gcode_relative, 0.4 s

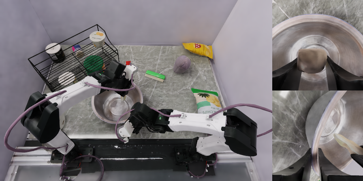R 169 12 101, 24 61 -76, 59 53 61, 15. L 313 52 134, 44 -42 -80, -66 -75 2, 44. Camera -123 8 861, 51 -2 -86, -1 -100 2

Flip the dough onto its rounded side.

T1 G91 G1 X0.0 Y0.0 Z0.0 A0.0 B0.0 C0.0 S6.8
T2 G91 G1 X-10.8 Y15.2 Z7.5 A-10.9 B-9.9 C2.0 S41.7
